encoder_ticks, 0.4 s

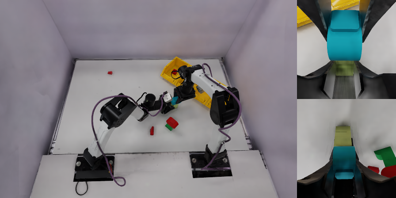R joints 17 111 89 -68 -1 92, 338 -157 88, 0 2 -100, -96 -28 -1, 31. L joints -45 131 61 58 28 5, 334 -134 28, 28 -94 -19, -96 -28 0, 31. Camera -159 38 931, 51 -2 -86, -2 -100 1
2242,3312,3066,1273,2032,3089,31,1531,3536,2745,2702,2370,2109,31

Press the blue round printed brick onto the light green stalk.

2244,3321,3081,1270,2039,3080,0,1531,3536,2745,2702,2370,2109,0
